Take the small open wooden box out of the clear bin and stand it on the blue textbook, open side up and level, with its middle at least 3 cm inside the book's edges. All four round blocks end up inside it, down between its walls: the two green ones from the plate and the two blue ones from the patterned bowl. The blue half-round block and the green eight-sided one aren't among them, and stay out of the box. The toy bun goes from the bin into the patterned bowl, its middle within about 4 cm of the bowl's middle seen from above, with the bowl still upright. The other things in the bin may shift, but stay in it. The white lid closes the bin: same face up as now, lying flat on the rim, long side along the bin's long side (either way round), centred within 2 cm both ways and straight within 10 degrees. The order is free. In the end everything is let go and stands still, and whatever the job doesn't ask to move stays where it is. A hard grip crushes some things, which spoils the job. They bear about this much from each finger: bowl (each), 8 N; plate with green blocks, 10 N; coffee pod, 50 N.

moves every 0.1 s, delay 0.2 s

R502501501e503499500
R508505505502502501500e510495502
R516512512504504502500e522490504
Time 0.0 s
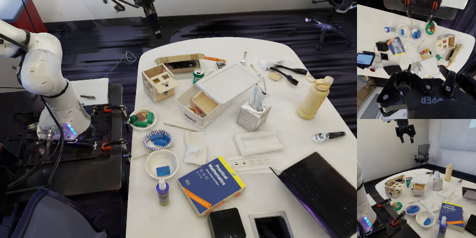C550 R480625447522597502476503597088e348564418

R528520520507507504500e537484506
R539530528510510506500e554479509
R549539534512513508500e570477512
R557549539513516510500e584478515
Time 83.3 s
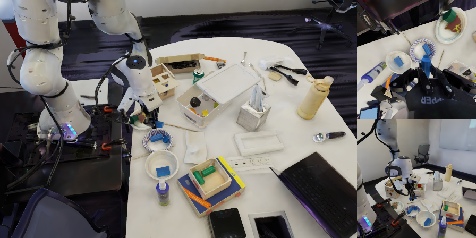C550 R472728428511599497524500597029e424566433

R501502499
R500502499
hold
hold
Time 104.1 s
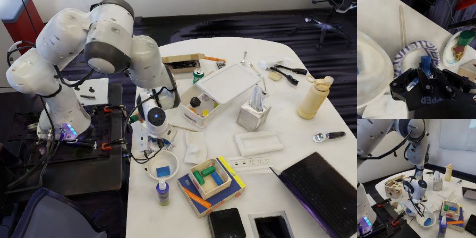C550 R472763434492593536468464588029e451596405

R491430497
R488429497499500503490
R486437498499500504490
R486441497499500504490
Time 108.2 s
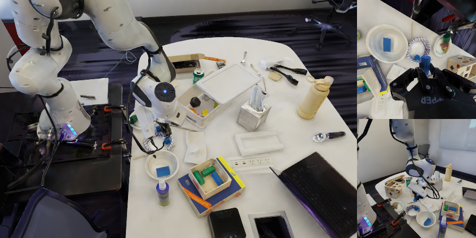C550 R482729422491596528463471588029e428569416

R558511445485499497490e527523486
R559511441484499496490e527525485
R559510439483498496490e526526485
R557510438482498495490e526527486
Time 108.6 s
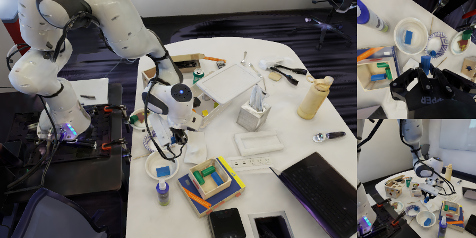C550 R498730407494599514458485590029e434573412

R554509439482498494490e524527486
R551508441483499494490e523527487
R546508445484499494490e521526488
R542506449486499494490e519524489
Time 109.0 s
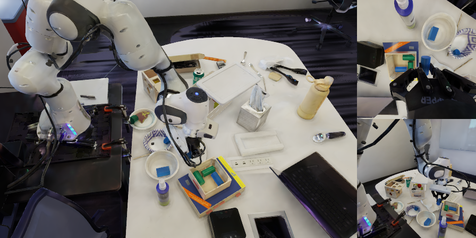C550 R514731388499600495453504588029e440580408

R537505455487499494490e516522491
R531504462489499495490e514519492
R524504471491499496490e511516494
R517503481494500497490e508512496
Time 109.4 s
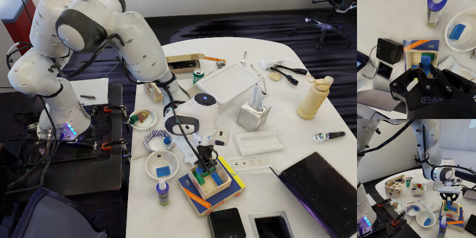C550 R525732373505598481451519585029e444585405

R511503490497501497490e505507498
R507502495498502498490
R504501498
R503500498
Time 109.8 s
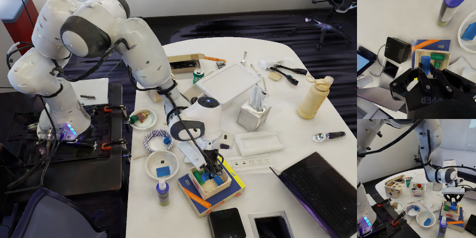C550 R529733367507597475450525583029e446589403

R503500499
R502500499
hold
hold
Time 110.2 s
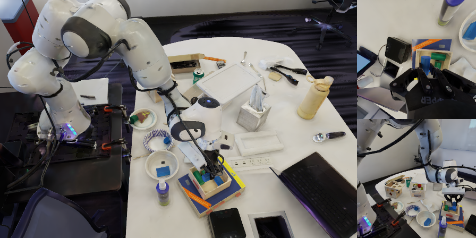C550 R530733367507596475451526583029e447589403

hold
hold
hold
hold
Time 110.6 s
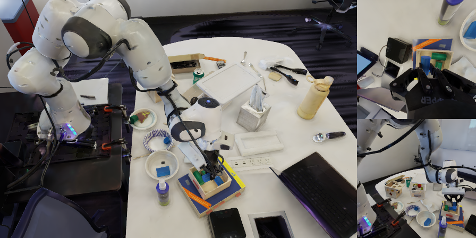C550 R530733367508596474452527584029e447589403

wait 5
R500508499
R500517498500499499490
R501529496
R501536495
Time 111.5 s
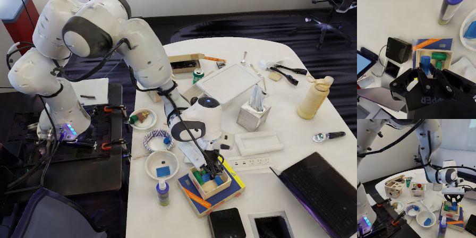C550 R530734367508596474452527583029e447590403

R502537495
R504526497
R505521497
R506516497
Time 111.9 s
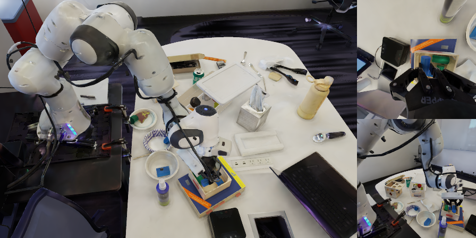C550 R529743366508596474451527583029e451595402

R505514497
R504513498
R503513498
R502512498
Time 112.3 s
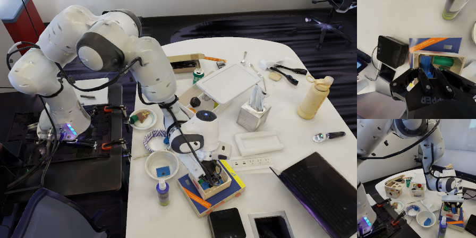C550 R530748365509596474451527583029e453600402

R502511498
R502511498
R502509499
R502506499
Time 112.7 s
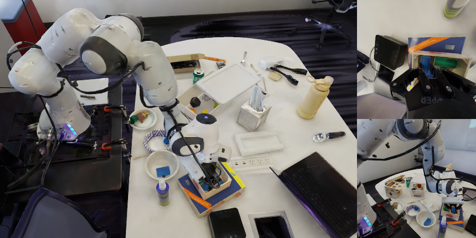C550 R530751365509596474451527583029e454603402

R502504500
R501502500
hold
R500500499500501500514
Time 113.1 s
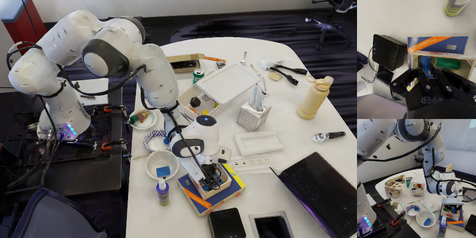C550 R530753364509596474451527583029e455604402

R500500499500501500510
R500500499500501500510
hold
hold
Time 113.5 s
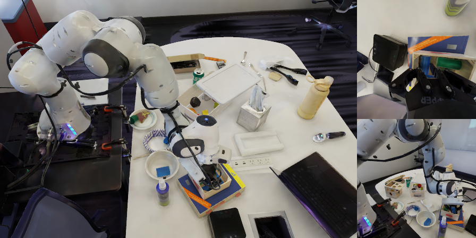C550 R531753364509596474452527583035e455604402

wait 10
R499494502
R498488504
R497477506
R496466509
R495451511
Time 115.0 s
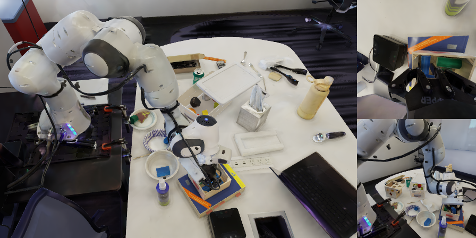C550 R531753364509596474452527583037e455604402

R493439512
R491429513
R489424513
R487429512502499501540
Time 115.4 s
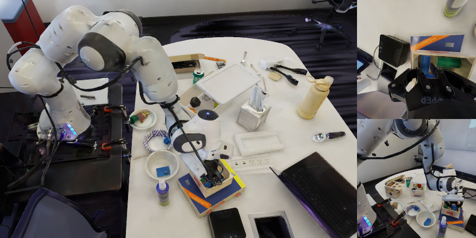C550 R532745365509596473453528583037e452598403

R486437512502499501540
R485456510503498501540
R486472508503498501540
R488484507503498501540
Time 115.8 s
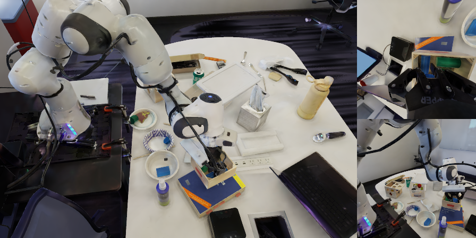C550 R532728367509595471454530584037e446587405

R490489506503498501540
R492490506503498501540
R494489505503497501540
R495488504502497501540
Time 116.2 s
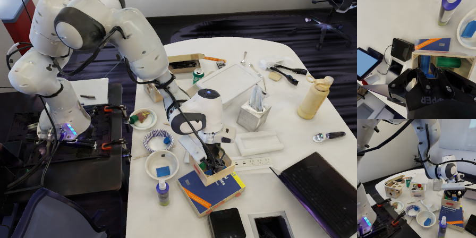C550 R530725367509596472454529584037e443584405

R496490502501498501540
R497493501500499500540
R498498501500499500540
R499501501500500500540
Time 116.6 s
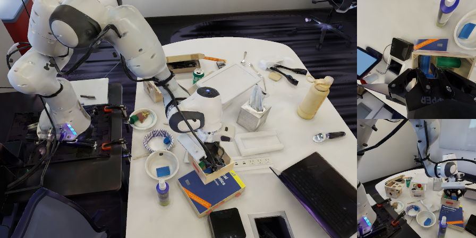C550 R529723368509596474452527584037e441582405

R501503500500500500540
R502503500500500500540
R503502499500500500540
R503502499500500500540
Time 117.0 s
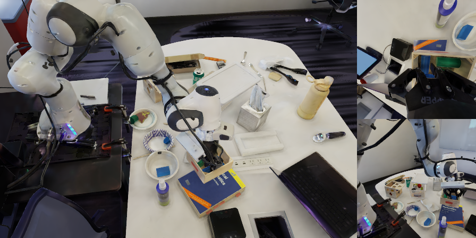C550 R528722369509596474452527583037e440581405

R503502499500500500540
R503502499500500500540
R503502499500500500540
R503502499500500500540
R503502499500500500540
R503502499500500500540
R502502499500500500540
R501502499500500500540
R500501499500500500540
R500501500500500500540
R500500500500500500540
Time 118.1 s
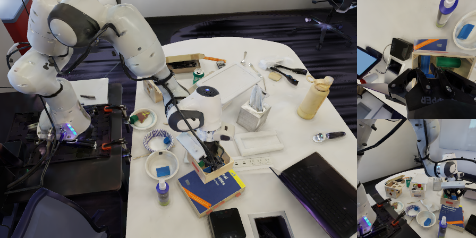C550 R529722369509596474452527583037e441582405

R500499500500500500540
R500499500500500500540
R501500507500499500540e501500503
R505504528502495501540e504501510
R511508560506490503540e508502520
R513514596509484505540e512504533
R511518628511478506540e514505546
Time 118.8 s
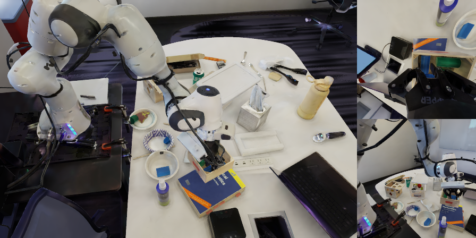C550 R530723372509597476450525583037e442582406

R506514600508482505540e511504538
R498516610509480505540e509504542
R488517619510477506540e507505546
R477519638513473507540e505505553
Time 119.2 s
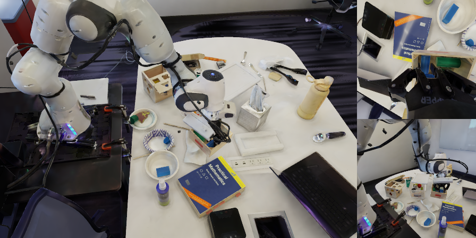C550 R534728405508599489434513574037e445584416

R478514604509480506540e502504542
R470514606509479505540e499503544
R464513599509479505540e497503542
R458513597510479505540e495503542
